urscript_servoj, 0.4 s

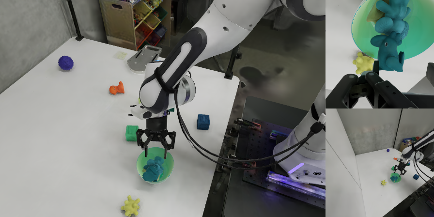R joints -6 27 17 -128 39 144 -127, 482 181 153, -15 48 -86, -97 -24 4, 68. Camera 312 545 889, 24 -61 -76, -93 -36 0
servoj([-0.1110, 0.4796, 0.3044, -2.2419, 0.6782, 2.5046, -2.2102])
rq_move(57)

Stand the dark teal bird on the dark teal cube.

servoj([-0.1307, 0.5193, 0.3185, -2.2070, 0.7214, 2.5072, -2.2548])
rq_move(56)
